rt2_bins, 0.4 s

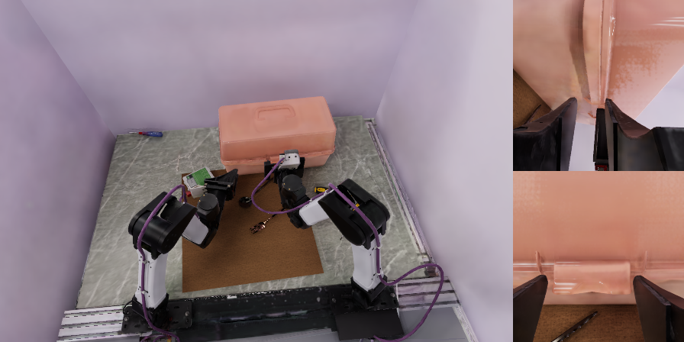R 452 -108 128, 100 4 -1, 4 -100 0, 79. L 421 60 112, 97 -23 -5, 5 -1 100, 26. Camera -117 5 946, 55 -3 -84, -8 -100 -2

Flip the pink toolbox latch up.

0 128 129 127 128 131 128 106 128 128 128 128 128 128 177
